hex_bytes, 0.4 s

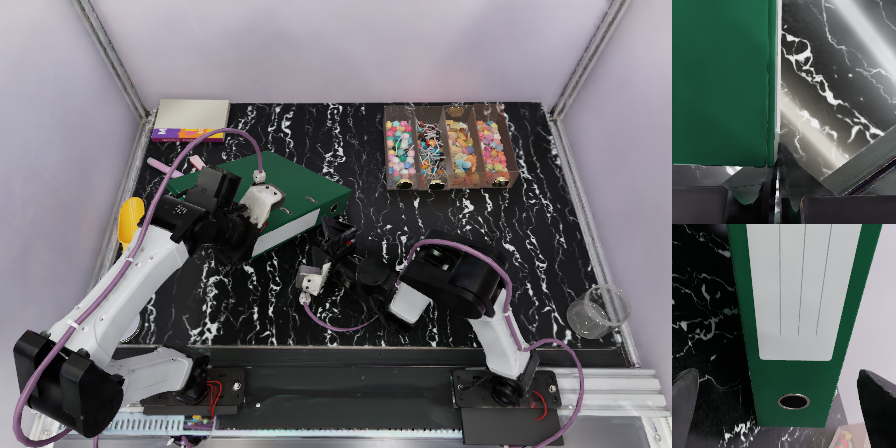R -49 858 475, -75 4 66, 27 -89 36, 86. L -183 783 397, 32 88 34, 74 -1 -68, 2. Camera 949, -1 86 51, 100 2 0

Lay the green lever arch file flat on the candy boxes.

8237FA9457EA809803002800800800800800800FFF
